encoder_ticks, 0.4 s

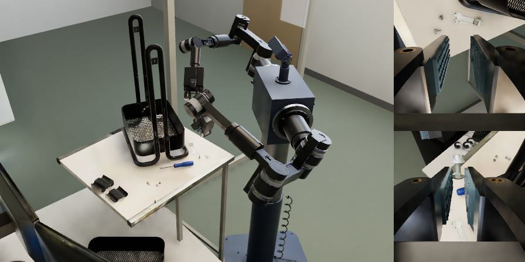R joints 18 25 -106 133 64 -40, 387 -88 242, 13 76 -64, 98 -19 -3, 11. L joints -24 49 -92 51 -77 99, 361 51 209, 0 -56 -83, 46 -74 50, 20. Camera 539 1559 1251, -9 -82 -56, -99 10 0
2249,2333,841,3565,2773,1594,11,1773,2610,1005,2630,1168,3172,20

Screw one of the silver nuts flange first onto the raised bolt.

2417,2330,915,3519,2942,1737,0,1773,2610,1005,2630,1168,3172,21
